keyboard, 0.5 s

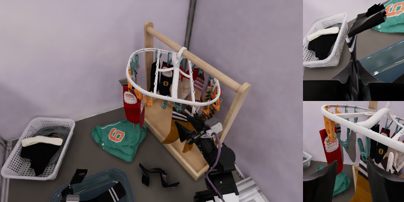R 116 601 439, -50 -34 79, 84 1 54, 50. L -333 814 249, -9 1 100, 93 36 8, 4. Camera 1013, -1 74 67, 100 1 0

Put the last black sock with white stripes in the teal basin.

L> d39 f53 w7 k14 e5 j12 x4
